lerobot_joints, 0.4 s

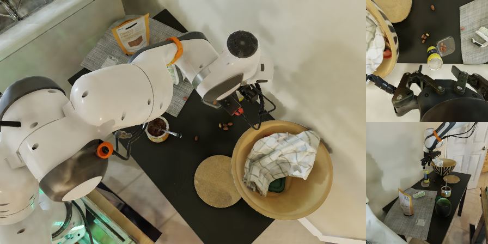R joints -18 25 3 -104 0 141 -6, 667 -184 177, 17 -3 -99, 17 98 0, 89. Camera 242 -311 1104, 23 20 -95, 64 -77 0
{"j1.pos": -18.0, "j2.pos": 25.1, "j3.pos": 2.5, "j4.pos": -104.4, "j5.pos": -0.1, "j6.pos": 140.7, "j7.pos": -6.1, "grip.pos": 100}

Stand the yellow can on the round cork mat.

{"j1.pos": -17.9, "j2.pos": 28.3, "j3.pos": 2.4, "j4.pos": -103.3, "j5.pos": -0.2, "j6.pos": 142.5, "j7.pos": -5.9, "grip.pos": 100}
